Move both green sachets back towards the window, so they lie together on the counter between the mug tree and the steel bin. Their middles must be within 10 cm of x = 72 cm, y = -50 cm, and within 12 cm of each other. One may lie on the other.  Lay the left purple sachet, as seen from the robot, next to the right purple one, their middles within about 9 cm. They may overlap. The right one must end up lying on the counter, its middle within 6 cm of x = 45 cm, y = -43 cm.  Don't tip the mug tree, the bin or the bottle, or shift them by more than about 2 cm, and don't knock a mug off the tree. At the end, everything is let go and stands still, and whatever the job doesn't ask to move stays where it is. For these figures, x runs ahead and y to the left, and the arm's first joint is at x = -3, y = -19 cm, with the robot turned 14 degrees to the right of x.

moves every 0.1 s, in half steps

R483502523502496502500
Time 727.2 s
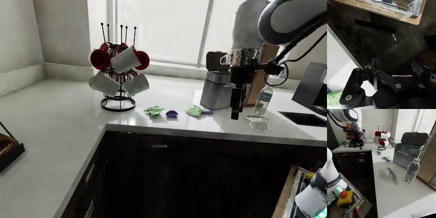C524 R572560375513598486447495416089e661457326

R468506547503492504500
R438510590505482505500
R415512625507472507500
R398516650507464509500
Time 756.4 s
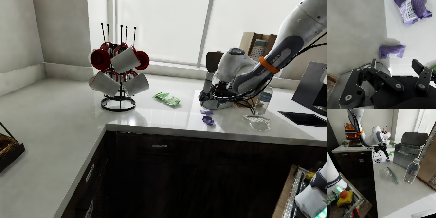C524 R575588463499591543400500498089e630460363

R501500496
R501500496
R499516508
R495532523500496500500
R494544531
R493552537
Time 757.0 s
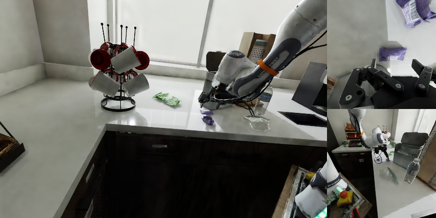C524 R575592463498591542400499497089e628461365

R491552540
R490550542
R489536536
R490522530
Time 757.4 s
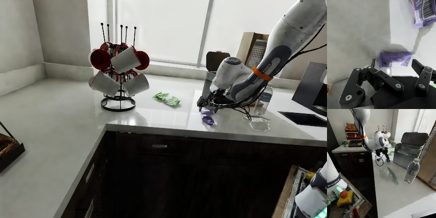C524 R575599467498591541400499496089e624464370

R491510523502500498460
R493502519502500498460
R492498517502500500460
R495504509502502498460
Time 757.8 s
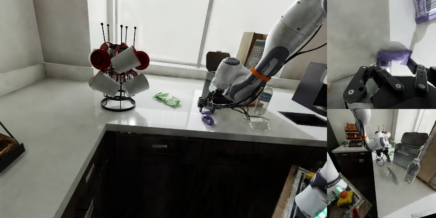C524 R574598468498591542400499496071e623465371

R497502505500500498460
R497502505500500498460
R497484496500500498460
R498466486
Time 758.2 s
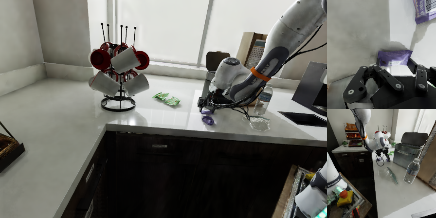C524 R574598468498591542400499496071e624465371

R499438468
R503412451
R506408443
R510412440
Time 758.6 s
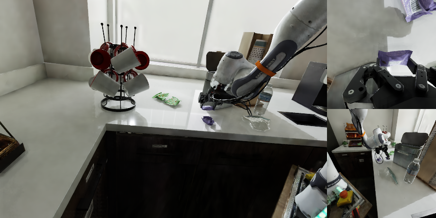C524 R574589466497590544400498497071e628462366

R511438450
R511464462
R508484473495498495490
R505494479495498495490
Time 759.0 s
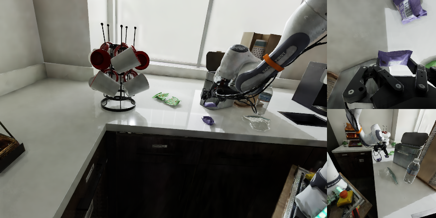C524 R575584462497590544400498497071e633459360

R502496484495498495490
R500494486
R498492488
R499492492
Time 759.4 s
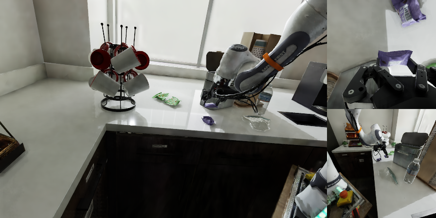C524 R575584461499591542400500496071e633458359

R501492496
R502496498
hold
hold
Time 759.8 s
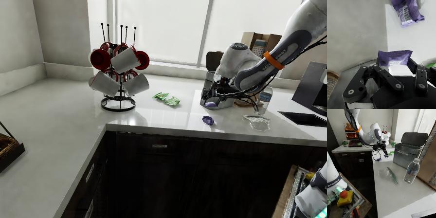C524 R575583460499591542400501496071e633458358

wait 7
R484518490500518502490
R470532476500536502490
R468554476502540500490
R472570486502534498490
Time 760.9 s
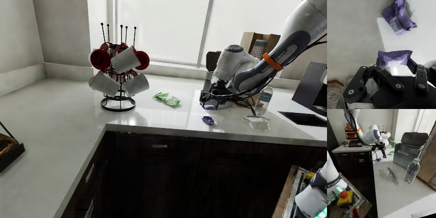C524 R573587455503591541400500509071e631459359

R480574505504522497490
R491572519504514497490
R493552525504508499490
R489532526504504501490
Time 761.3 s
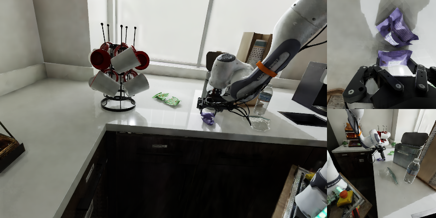C524 R572596454508591540401502516071e626461363

R489518524506502503518
R489510524506502503518
R491506519506502503518
R490506518504500501512
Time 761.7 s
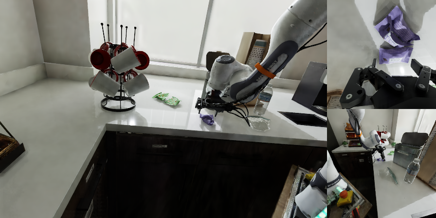C524 R572597454508591540402501517086e625462364

R490480518
R490456518
R492416515
R497380508
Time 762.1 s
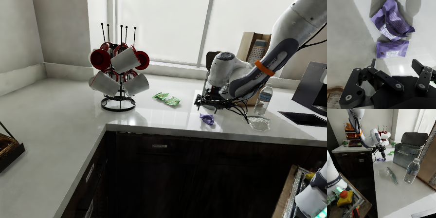C524 R571592457507591542402500518089e627461362

R502376500
R503384492
R504424487
R504462487
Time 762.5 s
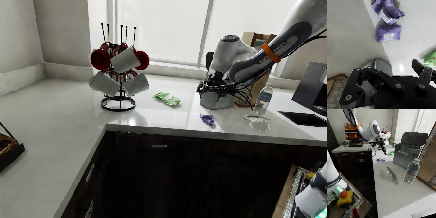C524 R570576458507590543402499518089e633457356

R504488487
R504502487
R505504489
R505504489
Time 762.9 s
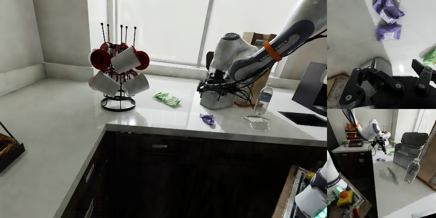C524 R571575458507590543402500517089e634457355

R503502492
R501500494
R501498496
hold
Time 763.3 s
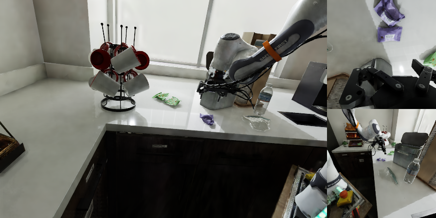C524 R571575457508591542401501517089e634457355

hold
hold
hold
hold
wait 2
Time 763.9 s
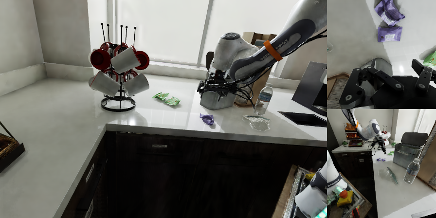C524 R571575456508591542401500517089e635457354

hold
hold
hold
hold
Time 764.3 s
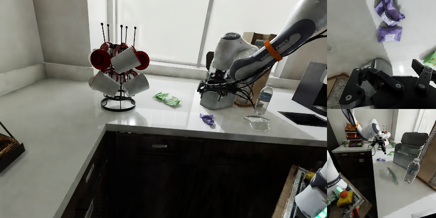C524 R571575456508591542401500517089e635457354

hold
hold
hold
hold
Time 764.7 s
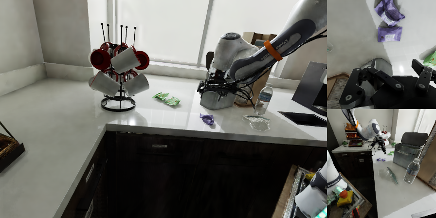C524 R571575456508591542401500517089e635457354

done
